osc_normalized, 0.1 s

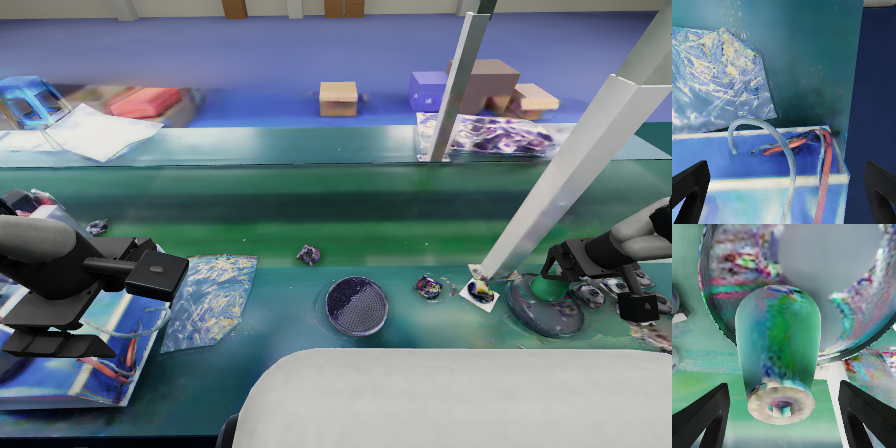R 357 -386 83, 24 4 -97, -13 99 1, 61. L 206 327 216, -1 -1 -100, -100 1 1, 89. Base. Camera 64 60 528, 69 1 -72, 1 -100 -1

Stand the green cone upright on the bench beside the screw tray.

[-0.003, -0.003, -0.013, 0.000, 0.000, 0.000, -0.37, 0.000, 0.000, 0.000, 0.000, 0.000, 0.000, -0.98, 0.000, 0.000, 0.000]
